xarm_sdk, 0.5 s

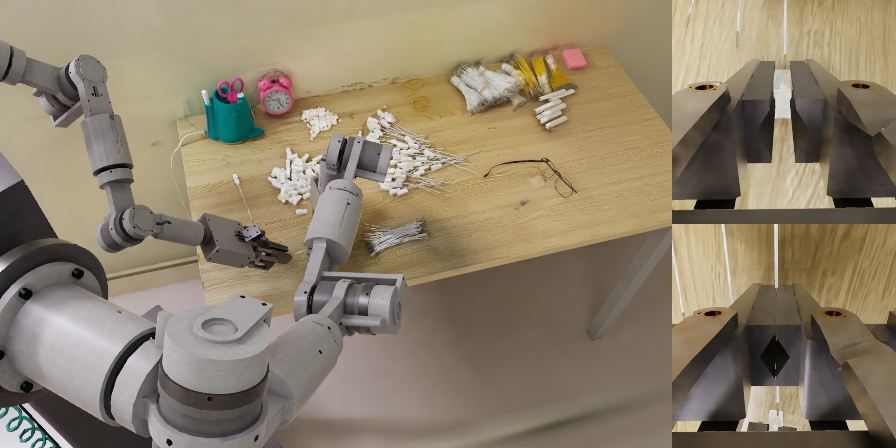R 494 -49 36, 5 16 -99, -33 -93 -17, 0. L 406 -13 35, 66 -24 -71, -34 -94 0, 7. Camera -33 -652 1188, 40 43 -81, 73 -68 0
right.set_servo_cartesian([494.3, -49.2, 36.4, -170.5, 0.1, -19.8])
right.set_gripper_position(1)
left.set_servo_cartesian([405.6, -13.2, 35.0, 179.9, -44.8, -19.5])
left.set_gripper_position(84)

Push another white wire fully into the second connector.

right.set_servo_cartesian([483.7, -44.3, 35.3, -171.1, 0.0, -20.0])
right.set_gripper_position(0)
left.set_servo_cartesian([405.5, -13.2, 34.9, 179.8, -44.9, -19.5])
left.set_gripper_position(0)
